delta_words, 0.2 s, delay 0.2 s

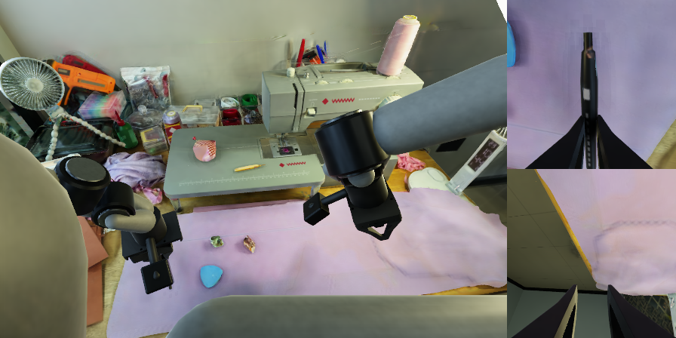R 227 394 234, 47 86 -17, 11 14 98, 25. L -188 503 235, 0 100 -3, -92 -1 -39, 10. Base. Camera 545, 0 72 70, 100 0 0

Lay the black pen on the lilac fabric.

R right 0 open 1 L right 1 down 17 tipaway 0 close 5 B500500500
